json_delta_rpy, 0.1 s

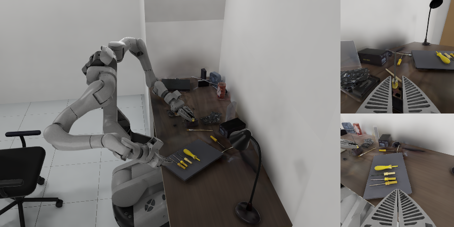R 287 -401 141, 66 35 -67, 47 -88 0, 0. L 505 79 64, 59 -73 -33, -78 -63 0, 24. Camera 122 -1543 1239, 12 82 -56, 99 -14 0

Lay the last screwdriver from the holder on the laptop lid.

{"left": {"position": {"x": 0.0, "y": 0.0, "z": -0.4}, "grip": 0.21}}
